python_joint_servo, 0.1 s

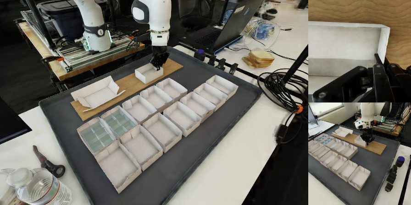R joints 26 18 -9 -148 9 167 7, 422 118 13, -1 1 -100, -3 100 1, 3. Camera 919 -362 469, -52 47 -72, 66 75 1
arm.servo_j([0.457, 0.309, -0.159, -2.581, 0.154, 2.914, 0.130])
arm.gripper.move(0.003)

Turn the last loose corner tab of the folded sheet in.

arm.servo_j([0.457, 0.309, -0.159, -2.581, 0.148, 2.915, 0.134])
arm.gripper.move(0.014)
